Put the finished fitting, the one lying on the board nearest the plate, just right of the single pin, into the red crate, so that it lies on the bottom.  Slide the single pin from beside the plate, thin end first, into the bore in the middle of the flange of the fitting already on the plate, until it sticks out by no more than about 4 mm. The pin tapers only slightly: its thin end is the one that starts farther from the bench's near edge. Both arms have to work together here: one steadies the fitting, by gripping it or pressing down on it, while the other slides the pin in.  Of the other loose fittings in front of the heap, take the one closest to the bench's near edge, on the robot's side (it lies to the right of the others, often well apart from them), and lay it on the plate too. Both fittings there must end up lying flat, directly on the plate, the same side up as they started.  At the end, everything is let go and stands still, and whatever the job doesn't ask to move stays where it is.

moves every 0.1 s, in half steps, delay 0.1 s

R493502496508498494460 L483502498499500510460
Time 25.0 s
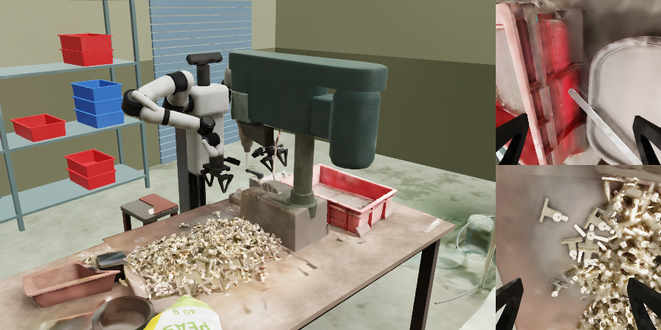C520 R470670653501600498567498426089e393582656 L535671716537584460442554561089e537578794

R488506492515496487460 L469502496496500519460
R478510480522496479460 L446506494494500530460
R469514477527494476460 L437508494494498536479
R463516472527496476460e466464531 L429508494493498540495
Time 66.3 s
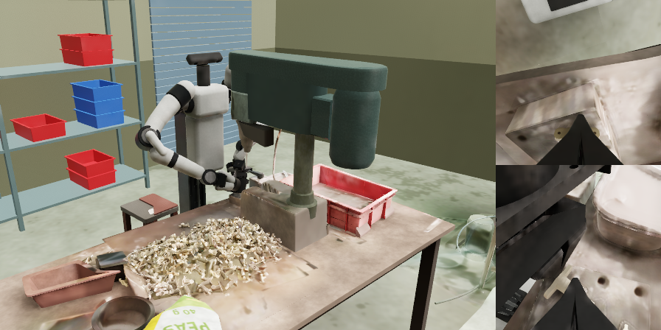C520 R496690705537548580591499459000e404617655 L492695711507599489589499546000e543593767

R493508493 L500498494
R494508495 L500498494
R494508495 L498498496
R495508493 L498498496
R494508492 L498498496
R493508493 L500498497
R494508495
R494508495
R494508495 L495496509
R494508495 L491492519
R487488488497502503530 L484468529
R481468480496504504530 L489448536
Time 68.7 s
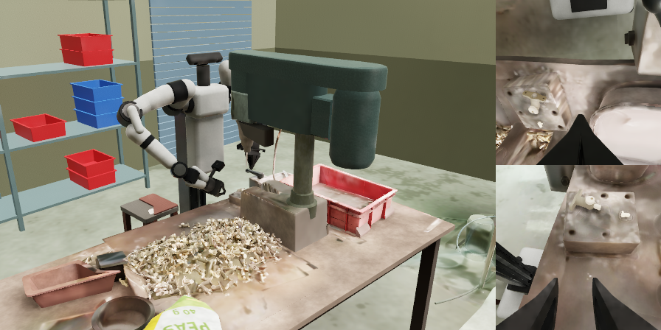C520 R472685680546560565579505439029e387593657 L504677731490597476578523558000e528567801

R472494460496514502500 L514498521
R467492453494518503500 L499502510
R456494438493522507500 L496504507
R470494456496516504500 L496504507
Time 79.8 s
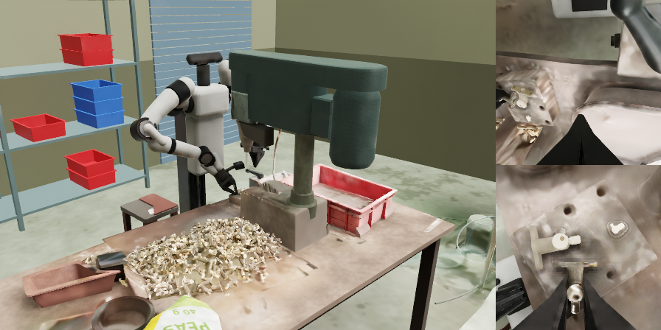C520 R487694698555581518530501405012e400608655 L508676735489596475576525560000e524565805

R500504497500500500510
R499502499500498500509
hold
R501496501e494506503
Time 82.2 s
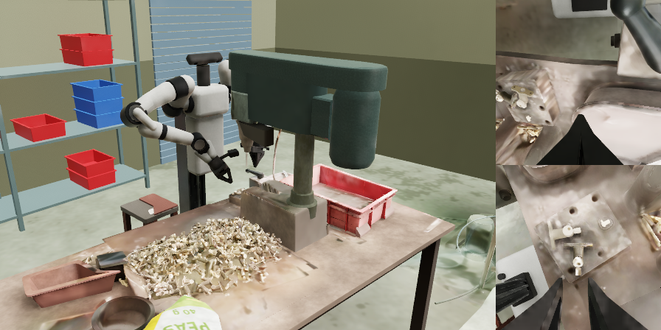C520 R481679696555581519531501405021e391594657 L508676735489596475576525560000e524565805

done
